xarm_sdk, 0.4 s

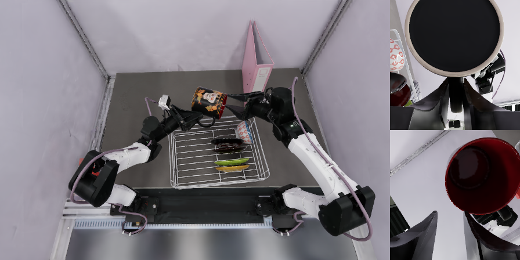R 306 -91 340, 65 70 -30, -54 15 -83, 37. L 293 26 276, 57 -81 14, -13 8 99, 19. Camera -154 16 964, 48 3 -88, 0 -100 -3
right.set_servo_cartesian([306.1, -90.7, 340.0, -109.6, 28.2, -52.4])
right.set_gripper_position(359)
left.set_servo_cartesian([292.5, 25.6, 275.7, 81.9, -3.2, 35.5])
left.set_gripper_position(182)

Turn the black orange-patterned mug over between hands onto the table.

right.set_servo_cartesian([350.0, -66.4, 322.7, -109.4, 29.0, -57.0])
right.set_gripper_position(354)
left.set_servo_cartesian([293.3, 25.5, 272.3, 82.6, -3.0, 35.9])
left.set_gripper_position(0)
